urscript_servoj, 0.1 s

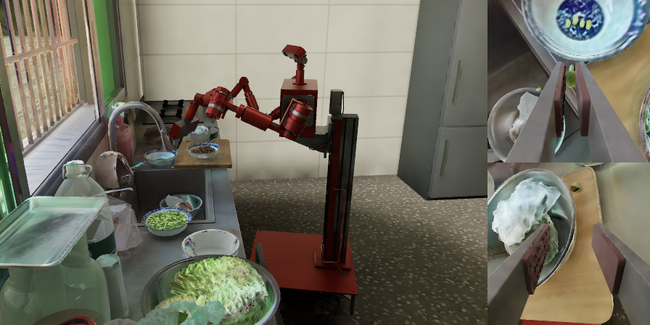R joints 145 -77 -72 -95 32 120 3, 565 -344 143, 57 37 -73, 10 -92 -39, 35. L joints -24 86 31 -75 -101 49 -49, 649 124 121, 45 -20 -87, -35 -94 3, 7. Torso joints 589. Base. Head 31 46. Camera 13 2093 784, 14 -93 -34, -99 -15 0
servoj([2.5275, -1.3383, -1.2529, -1.6661, 0.5575, 2.0955, 0.0454]) # right
rq_move(160) # right
servoj([-0.4207, 1.4942, 0.5358, -1.3028, -1.7586, 0.8505, -0.8580]) # left
rq_move(235) # left
set_torso([0.589])
set_base([0.000, 0.000, 0.0000])
set_head([0.5486, 0.7988])

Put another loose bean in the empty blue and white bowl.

rq_move(162) # right
servoj([-0.3360, 1.5829, 0.5397, -1.1422, -1.7249, 0.7578, -0.7335]) # left
rq_move(241) # left
set_base([0.000, 0.000, 0.0002])
set_head([0.5477, 0.7961])
